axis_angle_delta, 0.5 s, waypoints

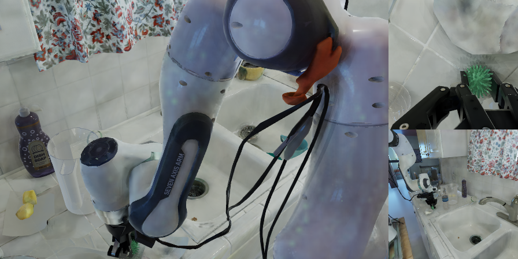R 410 146 20, 9 -13 -99, -54 83 -15, 30. Camera -95 393 764, 60 -54 -59, -67 -74 0

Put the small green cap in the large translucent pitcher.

position: 4.2 4.0 11.3; rotation: 0.81 -0.58 0.10 9.8; gripper: 0.0
